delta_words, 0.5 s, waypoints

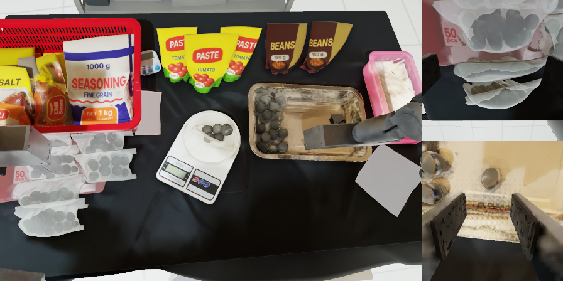R 334 709 264, -3 97 24, 100 0 9, 39. L -334 649 167, 0 100 1, 100 0 8, 94. Camera 784, 7 94 34, 100 -8 0

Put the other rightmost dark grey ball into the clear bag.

R right 2 down 10 away 6 tipaway 0 open 1 L right 0
